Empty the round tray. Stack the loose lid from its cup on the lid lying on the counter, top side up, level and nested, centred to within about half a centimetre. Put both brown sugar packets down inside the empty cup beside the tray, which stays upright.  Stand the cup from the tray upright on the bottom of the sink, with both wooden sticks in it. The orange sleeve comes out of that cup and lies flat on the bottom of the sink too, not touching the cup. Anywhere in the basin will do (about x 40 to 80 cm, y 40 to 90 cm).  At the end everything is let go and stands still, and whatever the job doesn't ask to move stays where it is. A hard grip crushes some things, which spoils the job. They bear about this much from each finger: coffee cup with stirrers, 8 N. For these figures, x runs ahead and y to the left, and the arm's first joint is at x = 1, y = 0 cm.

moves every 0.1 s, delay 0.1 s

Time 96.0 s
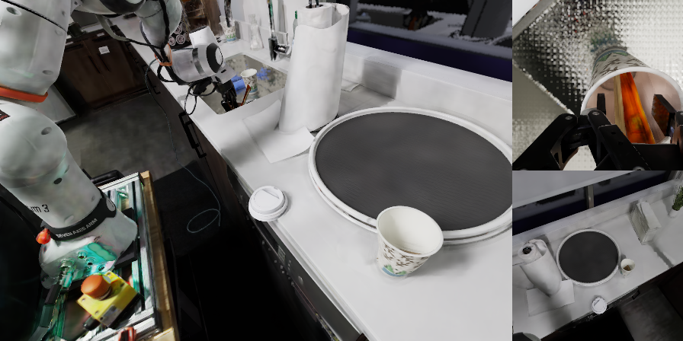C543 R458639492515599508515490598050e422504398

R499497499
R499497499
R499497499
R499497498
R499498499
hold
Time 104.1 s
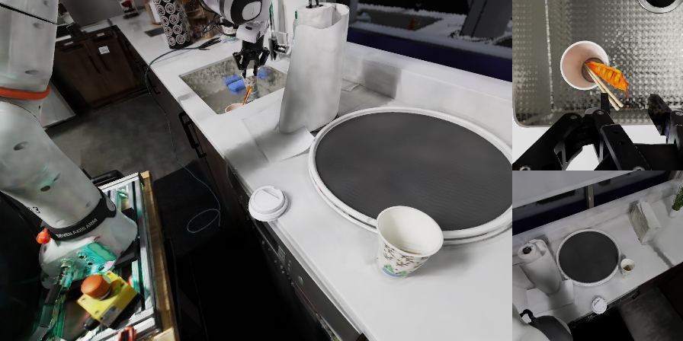C543 R480600490474594523589514544043e433495383

R498522510503492501500
R498524512503495501500
R498525514503497501500
R499524515503498500500
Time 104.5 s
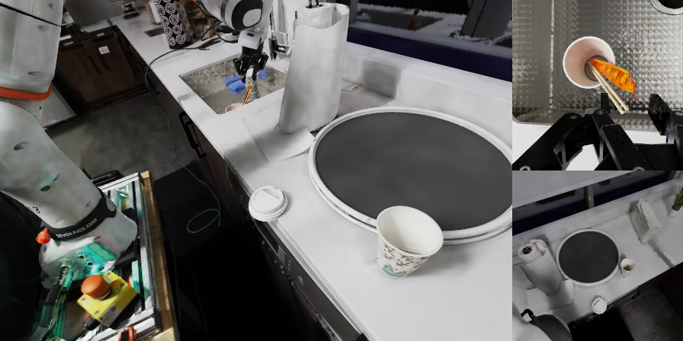C543 R478605489472593522585514550043e434497384

R500522516503499500500
R501518515503499500500
R502513514503499500500
R503511514503499500500
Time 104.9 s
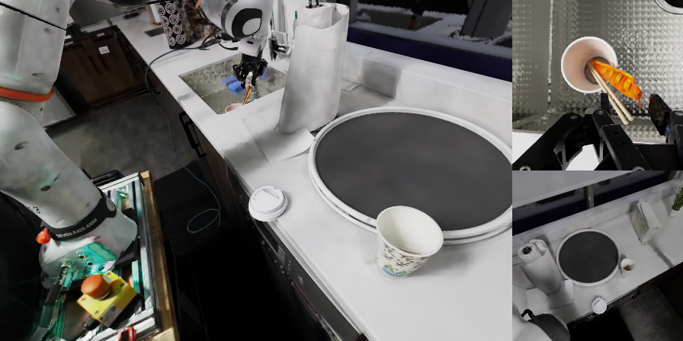C543 R476611490472593522585514551043e435499386

R503511514503499500500
R503512514503499500500
R503514515503499500500
R503513514503499500500
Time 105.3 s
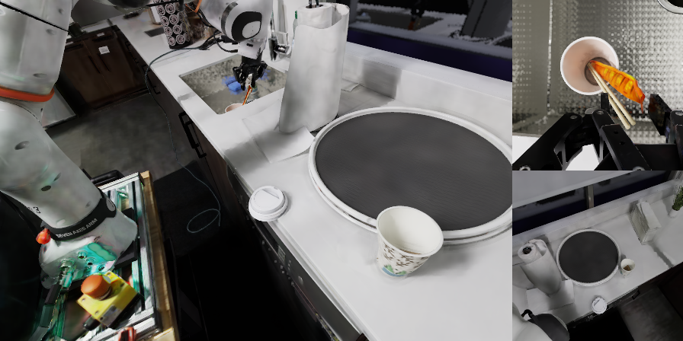C543 R476613490471593522585514551043e435500386

R504510514503499500500
R505507514503499500500
R506505514503499499500
R506504513503500499500
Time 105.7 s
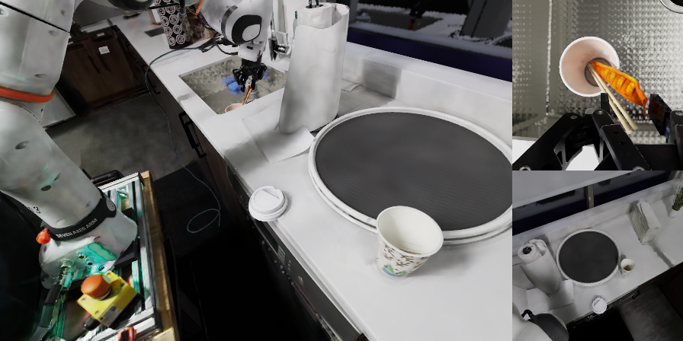C543 R475614491471593522585514551043e435501387

R505505513503500500500
R504505510
R503504508
R502502504
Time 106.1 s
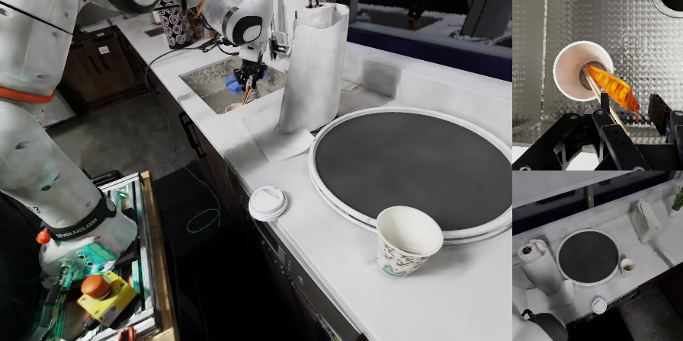C543 R476615493472593523585513551043e436503388

R502500502
hold
R500498498
R499498497
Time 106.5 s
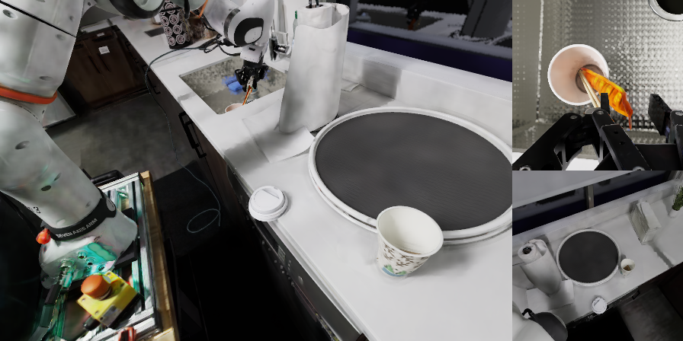C543 R477616495472593524585512551043e437504388

R499499497
R498499497
R498500497
R498500497
R498500497
R498500497
R498500497
R498500497
R499499498
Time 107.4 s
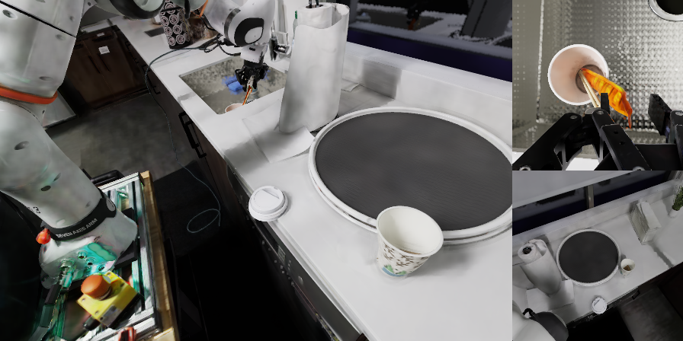C543 R477616495471593525585513551043e437504388

R499498498
R500498498
R500498498
R500498498
R500499499
hold
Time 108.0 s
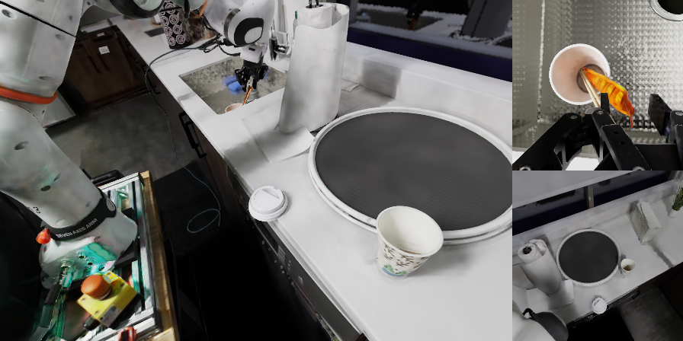C543 R477616494471593524585513551043e437504388

hold
hold
hold
R501500499500500499460
R500500500500500499460
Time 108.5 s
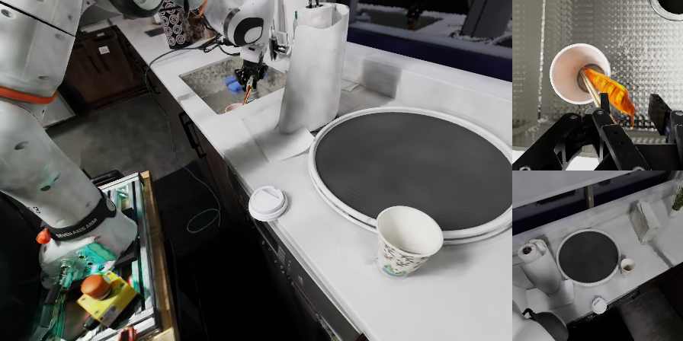C543 R477616494471593524585513551042e437504388

R501500500500500499460
R501500500500500499470
R501500500500500499480
R501501500500500499490
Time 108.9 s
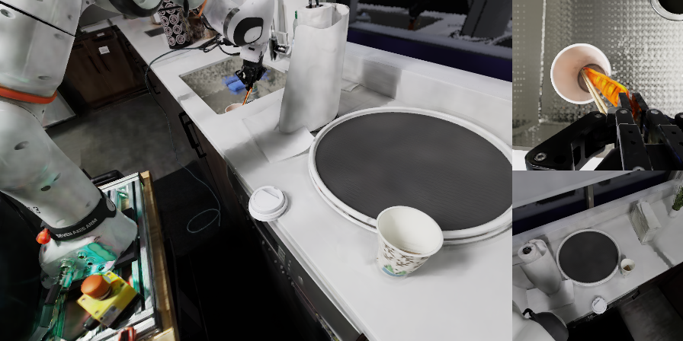C543 R476615494471593524585513551008e437503388

R501501500500500499494
R501501501500500499494
R501501501500500500494
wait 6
R506491501
R510481501
R515471501
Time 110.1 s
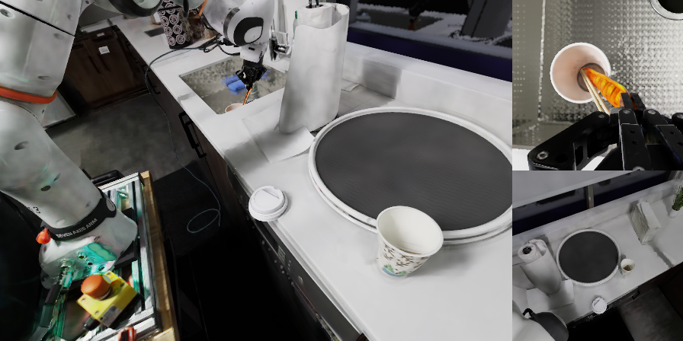C543 R477615494472593524585512551006e437503388

R516464500
R519454500
R522448499
R525443499
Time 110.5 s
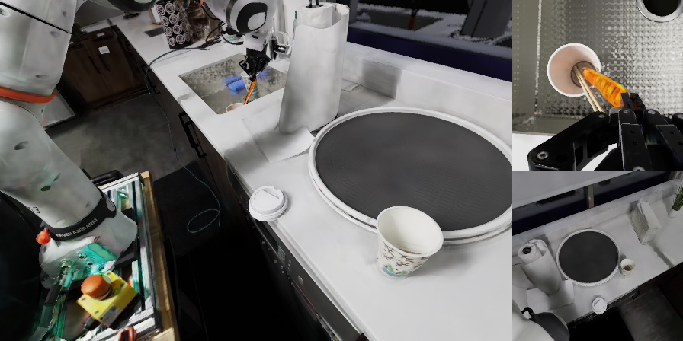C543 R483605494473593525585511551006e436501386

R527441499
R514447504501500502494
R500455510502501503494
R479473515503501504494
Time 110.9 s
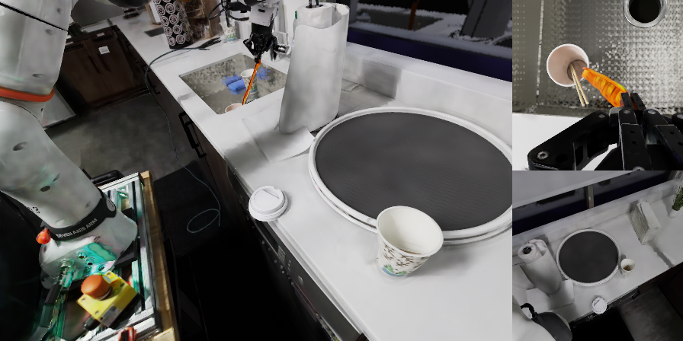C543 R490588495474593526585509553006e436499385

R463487519504502505494
R453496521505502505494
R461500515505503504494
R461501514505503504494
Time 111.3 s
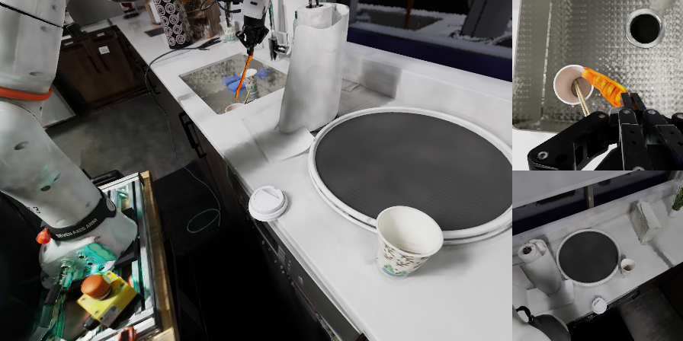C543 R482584501472591530584508554006e434497385

R460500513506504504494
R455500516506504504494
R463500511505503504494
R463503513505503503494
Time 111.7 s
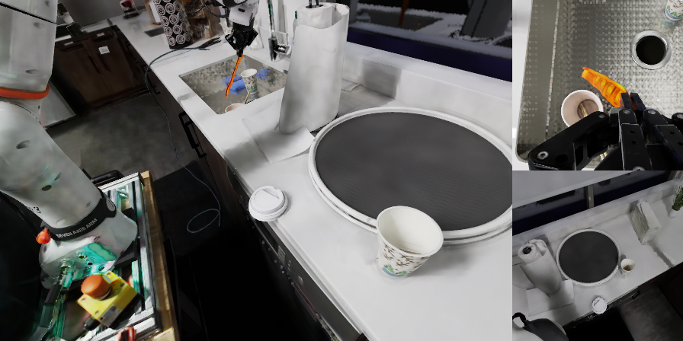C543 R471585506470588536584507553006e431494385

R463505516506503504494
R459508520507503504494
R467507515506502503494
R469510517506502503494
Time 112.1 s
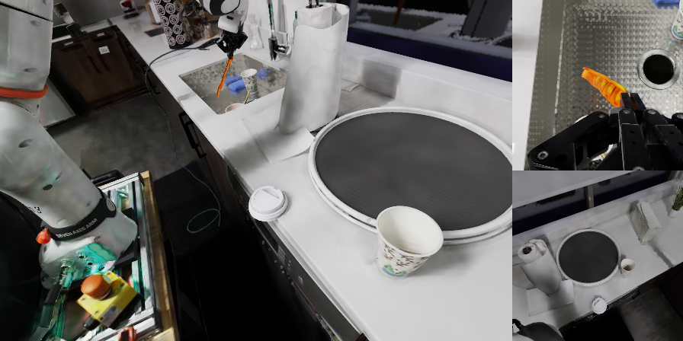C543 R461587512469586541585506552006e428493386

R470513520507502503494
R468517525508502503494
R474516521506501503494
R476521524506501504494
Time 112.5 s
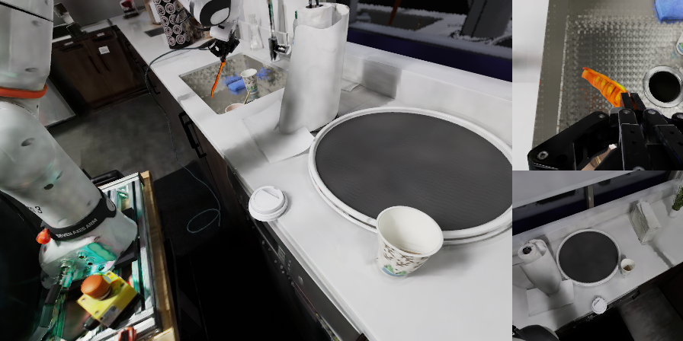C543 R452591517469583546586504551006e427493387

R478524527507502504494
R477528532508502504494
R481523528507502504494
R481524530507502504494
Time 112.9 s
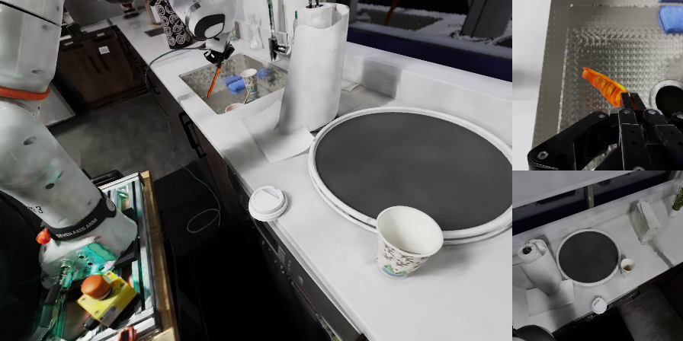C543 R445599522468580550586502551006e427498391

R482524534507502504494
R483524537508502504494
R485521534507502504494
R488519532507502504494
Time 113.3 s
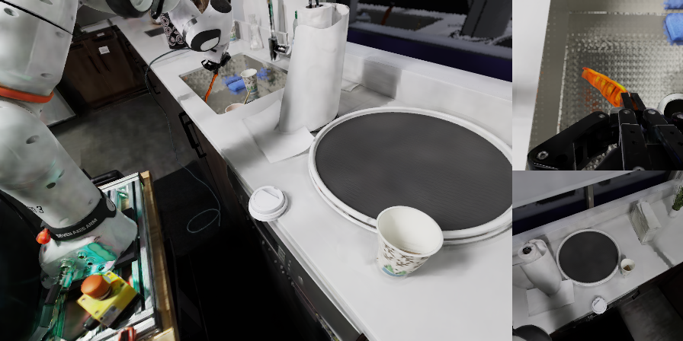C543 R439606528467578554586501551006e427504395

R491515529506502504494
R493512527506502504494
R494509525506502504494
R495508523505502504494
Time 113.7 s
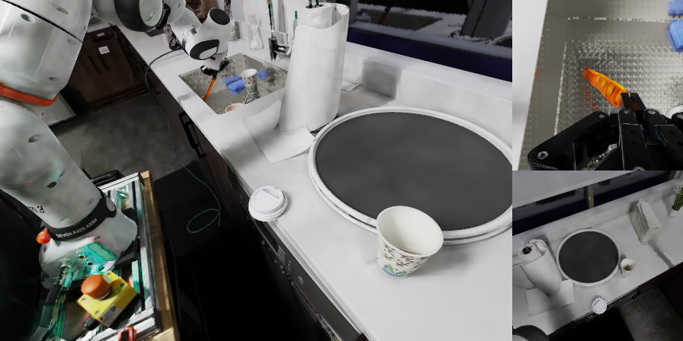C543 R436612533467576556586500551006e428510398

R495506521505502504494
R496505520504502504494
R496505519504503503494
R496504518504503503494
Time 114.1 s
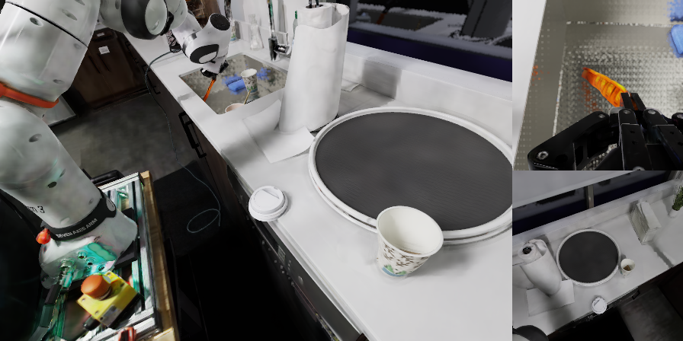C543 R434615536466574558586500551006e428513400

R496504517504502503494
R498502515504502503494
R500500513503502503494
R501499512503502503494
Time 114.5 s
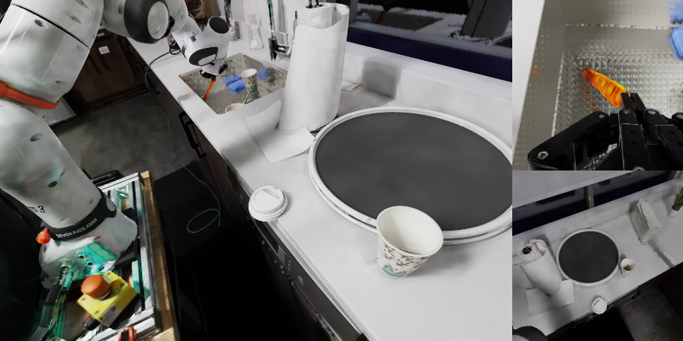C543 R433616537466573559586499551006e427515401

R501498511503502504494
R500498511503502504494
R500498511503502504494
R500499509502502503494
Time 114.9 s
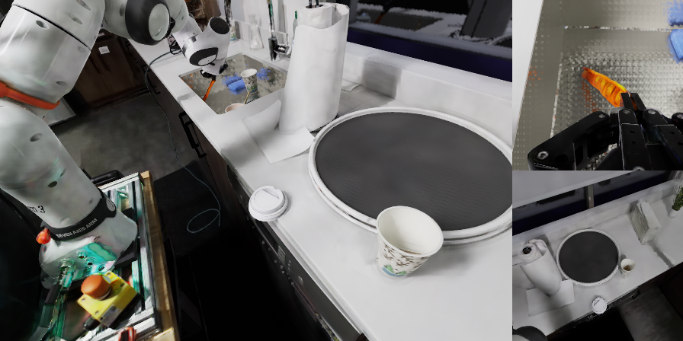C543 R433616539466572560586499550006e427516402

R501500506
R501500503
hold
hold
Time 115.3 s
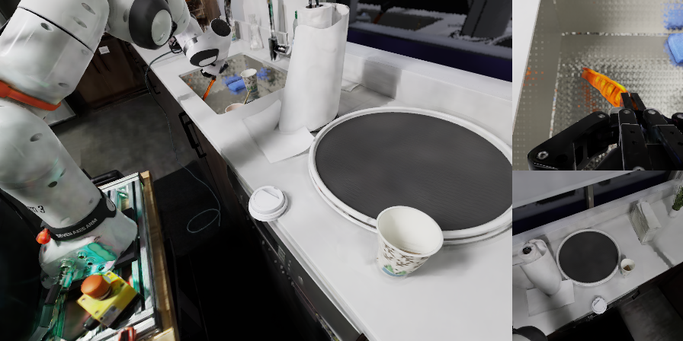C543 R433616541465571561587500549006e428518402

R500499498
R500499498
R500499498
R500500498
R499500498
R499500498
R499500498
R499500498
R499500498
R499500498
R499500498
R499500498
R500500498
R500500498
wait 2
R500499499
R501498499
R500508499
R500518500
R501528498499500499494
R503534498498500498494
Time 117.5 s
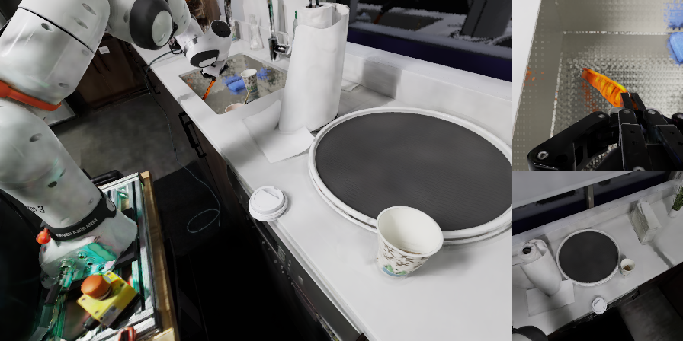C543 R433618540465571561587501550006e428518402

R508535493495501496494
R512533490492501495494
R513530488491500493494
R511531485489500492494
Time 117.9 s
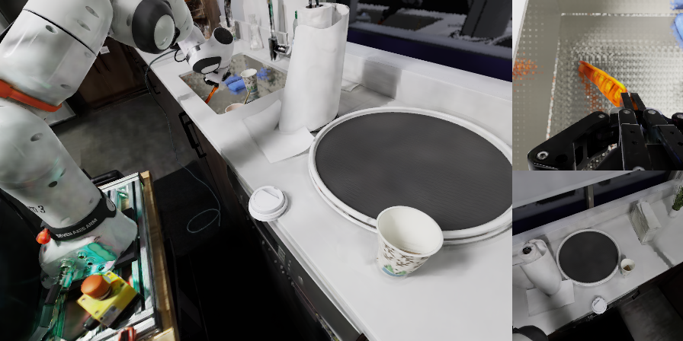C543 R435625537466574558587501549006e428521403

R510534482487499492494
R509536480485499492494
R508538480485499492494
R508538481485499492494
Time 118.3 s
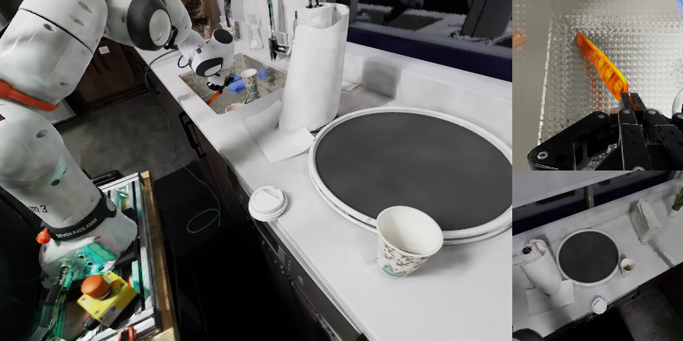C543 R439632532472581551587500549006e425521405

R506537483485499492494
R506537485486499492494
R505538488486499492494
R506539491486499492494
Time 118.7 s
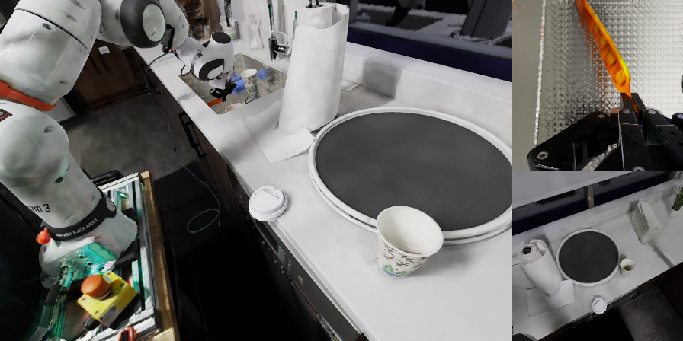C543 R441640525477588541587500549006e421522407

R505538495487500493494
R505536498489500493494
R503528501492499495494
R502526502492499495494
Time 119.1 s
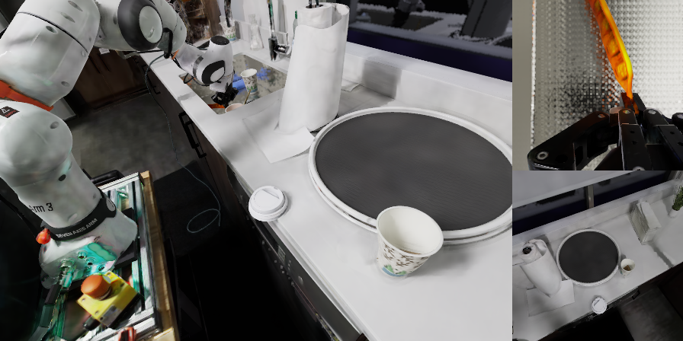C543 R443648521482593531587501549006e418525409

R502524503493499495494
R501523503493499495494
R500520504494499495494
R500520504494499496494
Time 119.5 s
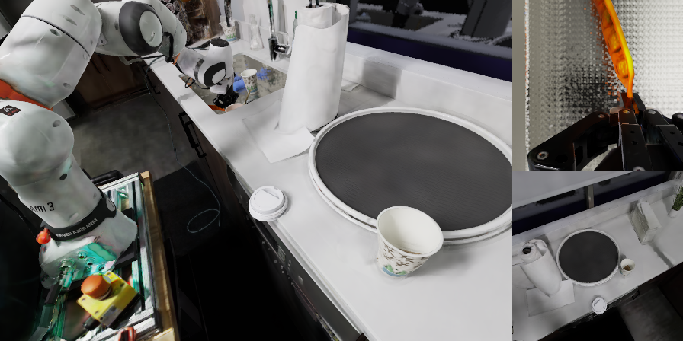C543 R444652520484595527587501549006e417528411

R500520504494499496494
R500520504494499496494
R500520504494499495494
R500519504494500495494
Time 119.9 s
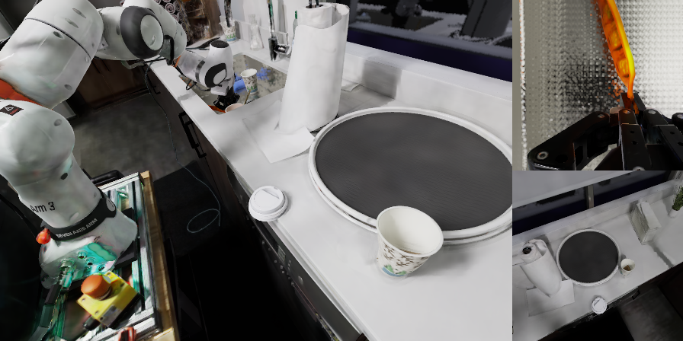C543 R444654520485596524587501549006e416531411

R499516504495500496494
R499513505496499497494
R499511505497499497494
R499510505497499497494
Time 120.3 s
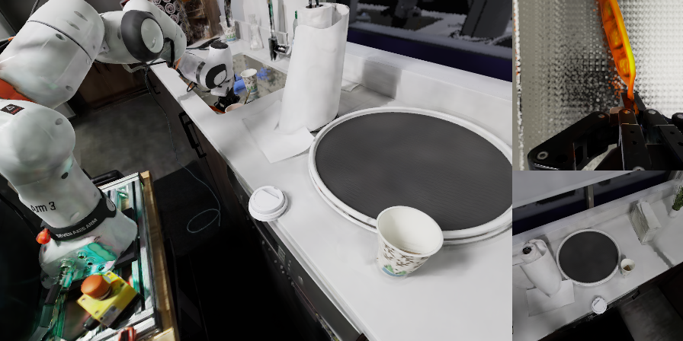C543 R444656520487597522587501549006e415533412

R498510504497499497524
R499508506498499497524
R499503508500499498524
R501497510501500499521
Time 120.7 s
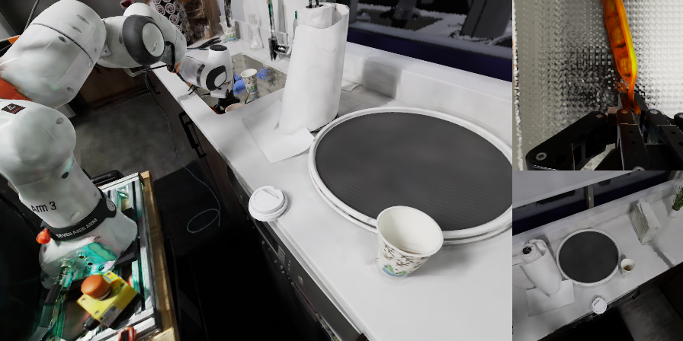C543 R444660518488598518587501549014e414536413

R502492509502500500511
R503491506
R502494502
R500497499
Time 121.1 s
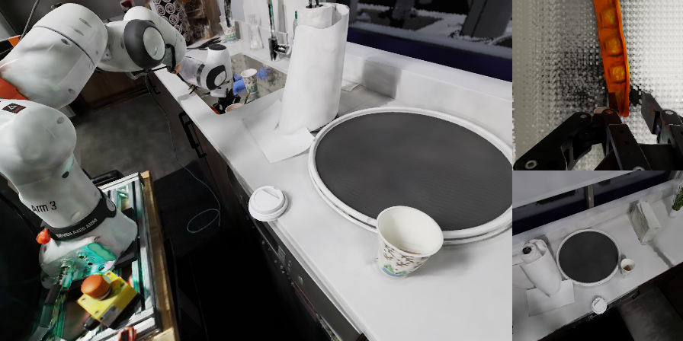C543 R444659521490598519587499550030e413538413

R499499497
R499499497
R499499497
R499499497
R498499497
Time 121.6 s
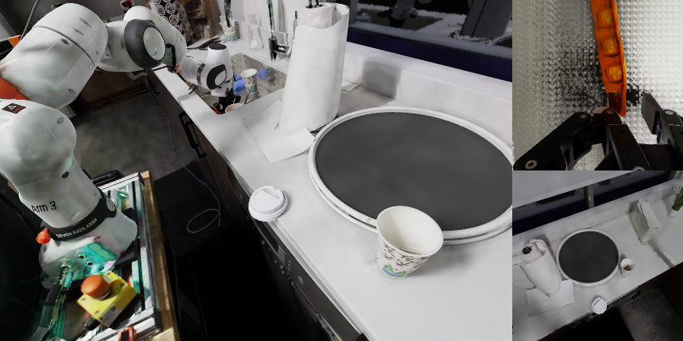C543 R445659521490598520587499549030e413538413

R497499498
R496499498
R497498499
R498497499
